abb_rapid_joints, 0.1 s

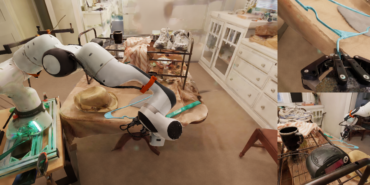R joints -31 59 -14 -71 49 91 9, 567 -271 28, 6 75 -66, 93 20 31, 7. Camera 270 -804 675, 35 74 -57, 91 -42 0
MoveAbsJ [-30.8,59.3,-14.3,-71.1,48.6,91.1,9.5], vmax, fine, tool0;
g_MoveTo 6.8;

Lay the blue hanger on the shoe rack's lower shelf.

MoveAbsJ [-26.9,49.9,-16.4,-78.4,39.2,82.8,7.2], vmax, fine, tool0;
g_MoveTo 0.0;
